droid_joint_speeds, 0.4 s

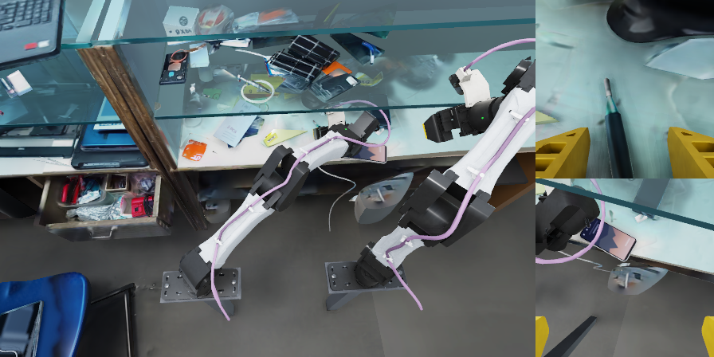R joints -47 91 110 -93 -28 -58, 261 -383 703, 51 15 -84, 28 -96 0, 93. L joints -51 158 137 -37 -50 -51, 480 -176 425, 81 22 -54, 26 -97 0, 47. Camera -170 35 1261, 49 -1 -87, -5 -100 -2

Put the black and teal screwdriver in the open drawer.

[0.00, 0.00, 0.00, 0.00, 0.00, 0.00, 0.00, 0.00, 0.02, 0.05, -0.04, 0.00, -0.02, 0.51]
